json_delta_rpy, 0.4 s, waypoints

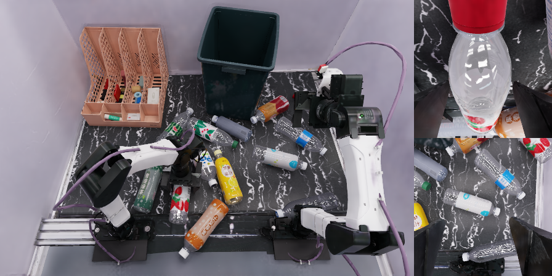R 267 -298 316, 70 2 -71, 3 -100 0, 88. L 145 110 31, -1 1 -100, -7 -100 0, 88. Camera -178 13 947, 51 0 -86, 0 -100 0

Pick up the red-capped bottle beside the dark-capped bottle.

{"right": {"grip": 1.00}, "left": {"position": {"x": 1.8, "y": -2.0, "z": -0.6}, "rotation": {"roll": -0.5, "pitch": -0.4, "yaw": -0.4}, "grip": 0.40}}
